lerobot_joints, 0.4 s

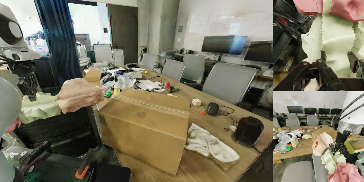R joints 42 -24 -7 -157 -4 133 89, 298 213 376, -2 1 -100, 77 64 -1, 42. Camera -41 -345 632, 87 20 -45, 22 -98 0
{"j1.pos": 41.8, "j2.pos": -23.9, "j3.pos": -6.7, "j4.pos": -157.4, "j5.pos": -3.8, "j6.pos": 132.6, "j7.pos": 89.0, "grip.pos": 47}

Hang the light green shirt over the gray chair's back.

{"j1.pos": 41.0, "j2.pos": -22.6, "j3.pos": -6.6, "j4.pos": -156.6, "j5.pos": -5.2, "j6.pos": 133.7, "j7.pos": 89.2, "grip.pos": 2}
